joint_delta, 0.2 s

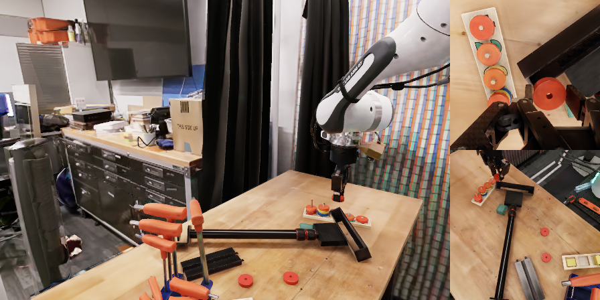R joints -26 7 -11 -128 4 135 -50, 436 -323 123, 0 0 -100, -18 98 0, 36. Camera 153 463 475, 68 -69 -25, -72 -70 -2

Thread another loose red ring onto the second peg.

R464553497562513481339464
